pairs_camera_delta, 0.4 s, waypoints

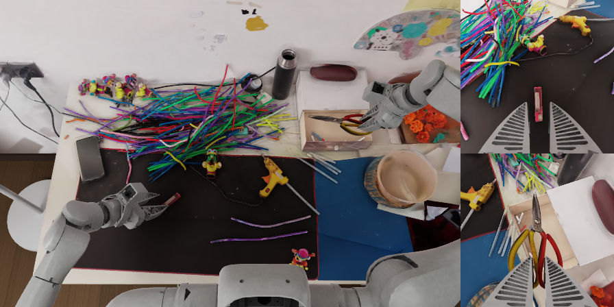R 408 -90 1226, -22 24 95, 37 -88 30, 19. L -220 152 1237, 46 -2 89, 64 70 -31, 36. Camera 1256, -1 -39 -92

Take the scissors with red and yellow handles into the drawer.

R: position x=+16 y=-1 z=+4 rotation rx=-1.5 ry=+1.6 rz=+1.1 grip=-19 | L: position x=+1 y=+6 z=+13 rotation rx=+0.1 ry=+0.0 rz=-0.3 grip=+1
